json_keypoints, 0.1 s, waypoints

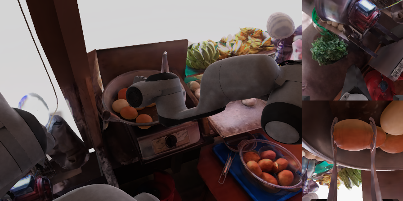R 580 52 291, 69 -56 -47, 63 78 0, 47. L 154 512 408, 0 -1 -100, 75 -66 0, 78. Camera -242 279 983, 72 -15 -67, -20 -98 0
{"right": {"points": [497.7, 118.5, 347.5, 558.9, 25.9, 291.1, 601.1, 77.8, 291.3]}, "left": {"points": [154.0, 512.7, 527.6, 190.9, 479.7, 407.8, 117.2, 544.4, 407.4]}}

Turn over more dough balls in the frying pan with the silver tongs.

{"right": {"points": [484.1, 140.2, 290.1, 551.2, 40.7, 257.2, 593.4, 90.8, 256.9]}, "left": {"points": [154.0, 512.7, 527.6, 191.0, 479.8, 407.8, 117.2, 544.3, 407.4]}}
